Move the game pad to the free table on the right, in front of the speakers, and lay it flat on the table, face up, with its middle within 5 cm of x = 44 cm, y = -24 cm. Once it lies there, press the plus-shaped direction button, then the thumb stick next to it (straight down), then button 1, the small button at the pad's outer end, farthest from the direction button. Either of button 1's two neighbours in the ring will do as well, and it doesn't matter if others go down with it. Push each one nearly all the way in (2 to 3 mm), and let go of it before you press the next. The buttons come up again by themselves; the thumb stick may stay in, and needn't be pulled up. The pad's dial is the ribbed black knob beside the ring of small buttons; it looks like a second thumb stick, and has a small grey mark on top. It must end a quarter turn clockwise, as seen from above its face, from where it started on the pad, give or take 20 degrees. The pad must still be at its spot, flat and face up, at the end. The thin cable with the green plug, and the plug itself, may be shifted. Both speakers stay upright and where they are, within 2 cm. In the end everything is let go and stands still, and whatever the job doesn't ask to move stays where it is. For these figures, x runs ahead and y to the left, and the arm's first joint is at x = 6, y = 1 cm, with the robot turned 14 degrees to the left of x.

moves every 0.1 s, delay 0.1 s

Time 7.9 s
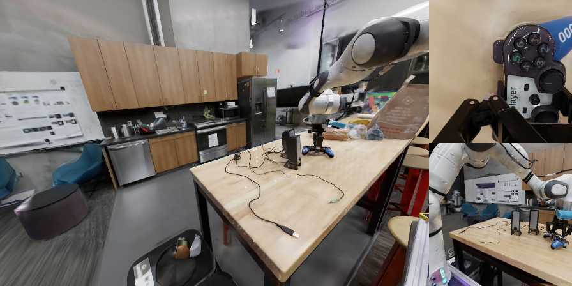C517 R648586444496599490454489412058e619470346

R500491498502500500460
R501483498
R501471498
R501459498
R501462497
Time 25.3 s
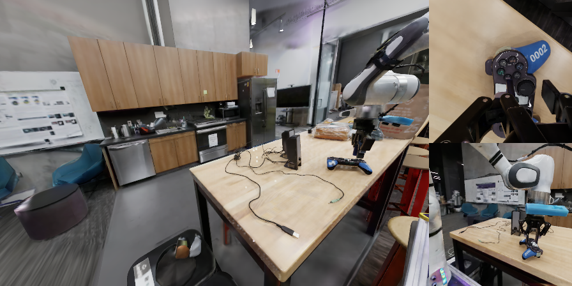C517 R655574393495600493456491411039e630447300

R496503500
R499505499
R500508500
R501507501
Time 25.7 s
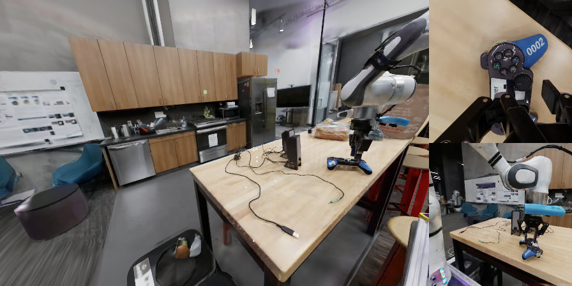C517 R653574392494599492456490411038e630447300

R501508503
R502510504
R502509505
R503508506
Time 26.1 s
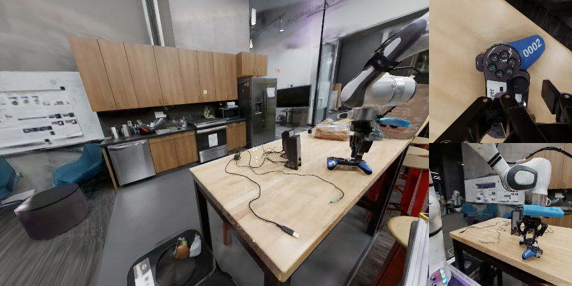C517 R653576391494599491456490411038e630447300

R503506507
R503505507
R503505507
R503505507
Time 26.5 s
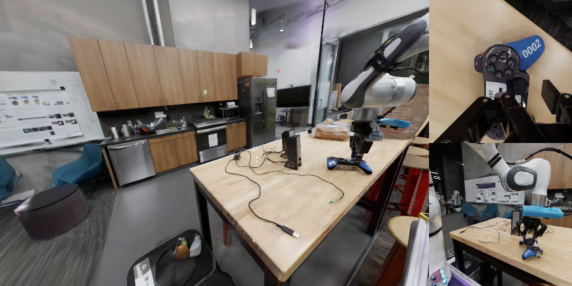C517 R653576391495600492456490411038e630447300

R503505506
R503504504
R503502503
R503500502
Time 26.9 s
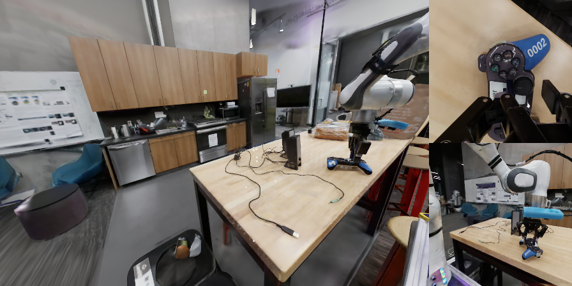C517 R653578392496600492455491411038e630447301

R503498502
R503498502
R502498501
hold
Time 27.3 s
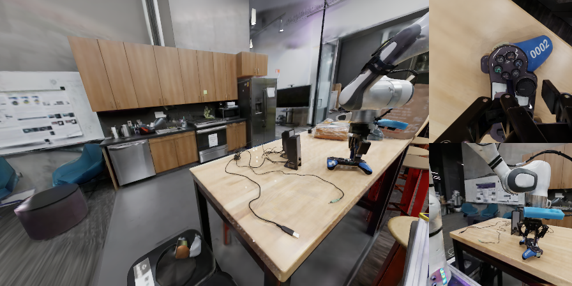C517 R654577393496600492455492411038e630448302

hold
hold
hold
hold
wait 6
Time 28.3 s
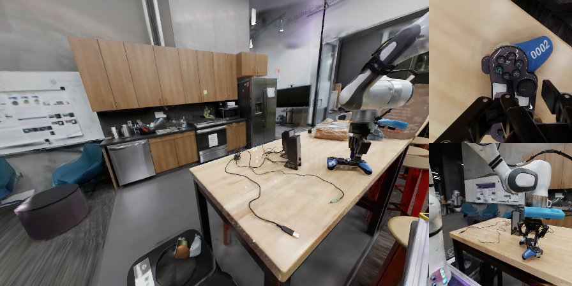C517 R654577393496600492455491411038e630448302

R499500500500500500486
R500500501500500500486
R500500500500500500465
R500500500500500500475
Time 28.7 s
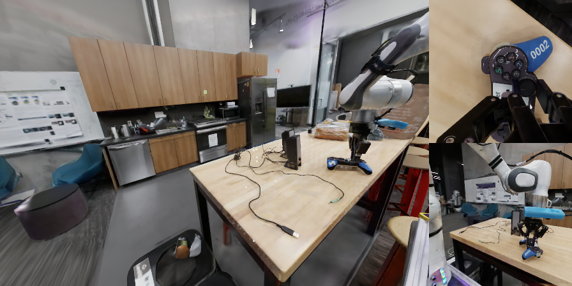C517 R654577393496600492455491411024e630448302

R499503499500500500476
R499506499500500500480
R499507498500500500480
R499507498499523498480
R499507498498546497490
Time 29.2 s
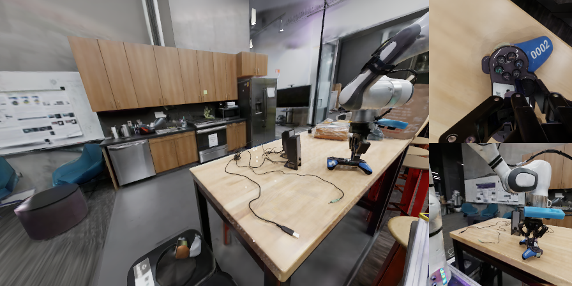C517 R654577393496600492451491413020e630448302

R499507498498563495490
R499507499497571495490
R499507499498575494490
R499507499498574494490
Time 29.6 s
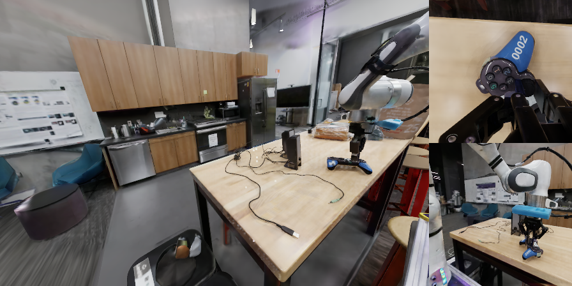C517 R654577393497600491407494463020e630448302

R500507499499555496490
R500508499499556496490
R501508499499562496490
R501506499499548497490
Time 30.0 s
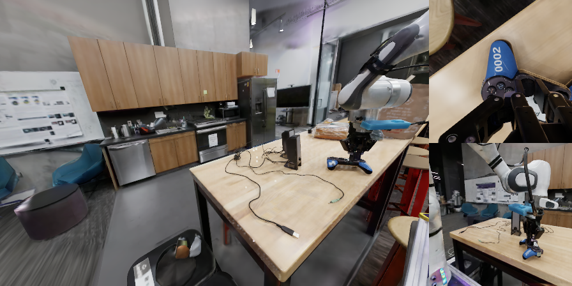C517 R654577393497600491403499524020e629448302

R501505499500529498490
R502505499501514500490
R502505499501507500490
R502505499501504500490
